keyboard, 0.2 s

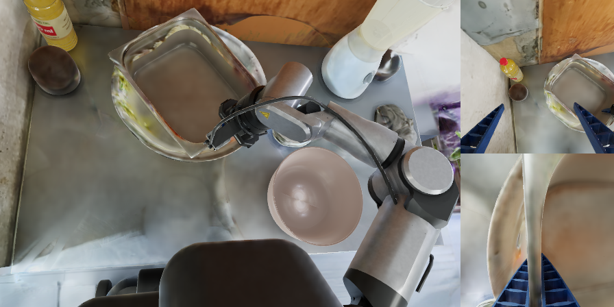R 144 765 293, -22 97 8, -63 -20 75, 10. L -197 370 381, 6 81 58, 99 0 -11, 101. Camera 880, 19 94 28, 98 -20 0

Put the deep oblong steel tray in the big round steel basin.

R> f10 x10
